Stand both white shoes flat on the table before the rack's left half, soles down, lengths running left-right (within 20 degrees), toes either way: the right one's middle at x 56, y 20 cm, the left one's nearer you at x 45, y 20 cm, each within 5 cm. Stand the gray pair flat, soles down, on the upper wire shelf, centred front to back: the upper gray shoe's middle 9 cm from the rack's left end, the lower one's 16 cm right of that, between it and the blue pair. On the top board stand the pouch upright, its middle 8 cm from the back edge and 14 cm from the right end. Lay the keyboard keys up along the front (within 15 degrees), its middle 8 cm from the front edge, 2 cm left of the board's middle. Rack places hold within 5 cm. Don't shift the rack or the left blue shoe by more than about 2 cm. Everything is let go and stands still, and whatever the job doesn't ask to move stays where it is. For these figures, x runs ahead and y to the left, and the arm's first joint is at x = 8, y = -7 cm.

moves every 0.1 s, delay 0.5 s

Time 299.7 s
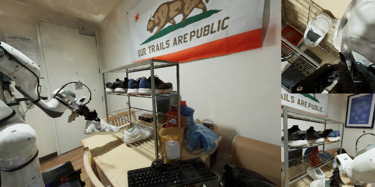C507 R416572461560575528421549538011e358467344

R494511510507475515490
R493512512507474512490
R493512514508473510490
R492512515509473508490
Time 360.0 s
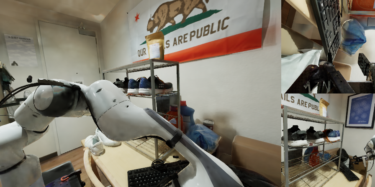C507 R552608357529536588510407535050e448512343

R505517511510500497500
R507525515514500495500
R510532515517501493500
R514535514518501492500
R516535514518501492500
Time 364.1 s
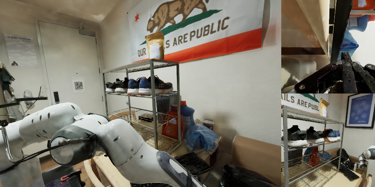C507 R562623384531501595500400501000e455541341

R492467490
R492474494
R491480497
R492483498
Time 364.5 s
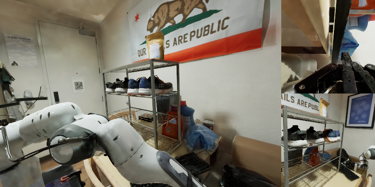C507 R561622380532502595499400503000e455540340

R493484498
R495487498
R497492499
R498497500
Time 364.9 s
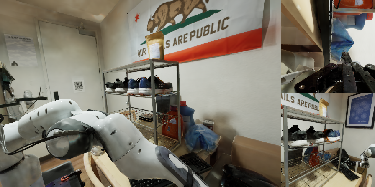C507 R561618379532503595499400503000e454536340

hold
R501504501
R502504500
R503503499
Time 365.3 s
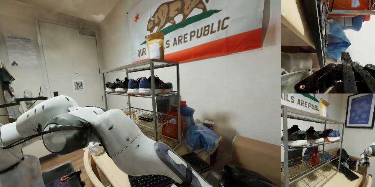C507 R559614378531502595500400503000e454532339

R503503499
R503503499e502505505
R503503499
R503503499
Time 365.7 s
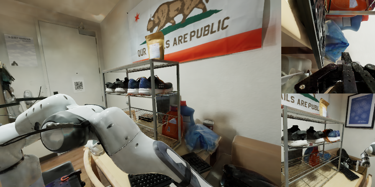C507 R559613378531502595501400502000e453531339

R503502501
R503501502
R502501503
R502501502
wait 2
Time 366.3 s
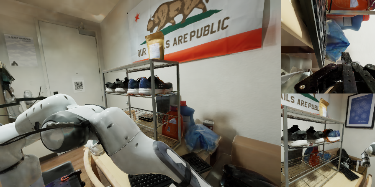C507 R559614377532503595500400503000e453531339

R500499498
R500499498
hold
hold
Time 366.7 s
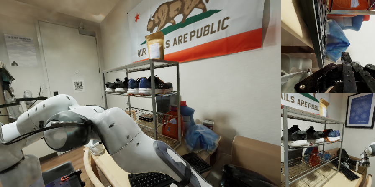C507 R559614378532502595500400503000e454532340

hold
R500497508498501507500
R500494517495502515500
R500492525492503521500
R499490531489504525500
R496488533487504527500
R492488531487504528500
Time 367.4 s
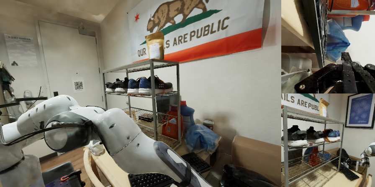C507 R559614378531502595500400502000e454531341

R489491528487504529500
R487493526487504529500
R487497525487504528500
R488499524487504528500
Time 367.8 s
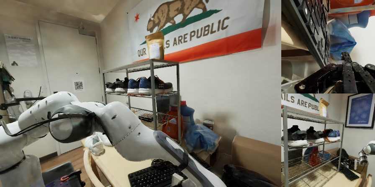C507 R562613386532513594518402507000e453526346

R489502524487504528500
R489504524487504528500
R491506523487505527500
R494506523486505526500
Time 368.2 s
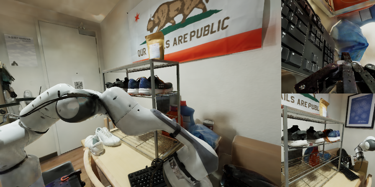C507 R562610396528530591543411516000e451517355

R497508523486505526500
R498508523486505526500
R501511522486505526500
R503515521486505526500
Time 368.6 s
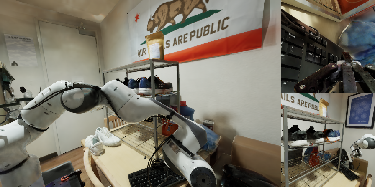C507 R560611404520546587564427523000e449514363

R504517520487504524500
R503516518489503522500
R503515514490502518500
R504512506492502513500
